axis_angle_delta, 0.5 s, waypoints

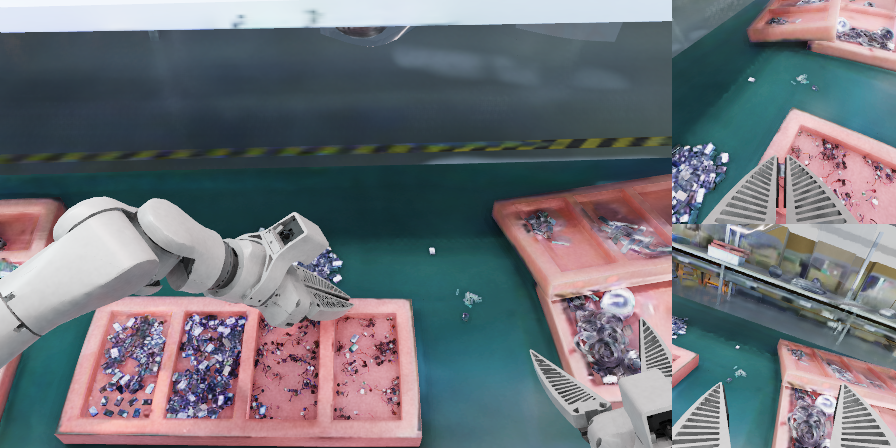R 360 -258 164, 93 0 -37, 12 -94 31, 119. L 491 34 70, 27 -58 -76, -91 -41 -1, 7. Camera 10 46 796, 66 -1 -75, -3 -100 -1

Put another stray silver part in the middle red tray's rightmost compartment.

left position: -2.1 -2.5 -1.5; rotation: -0.13 0.82 -0.55 0.4; gripper: 0.0
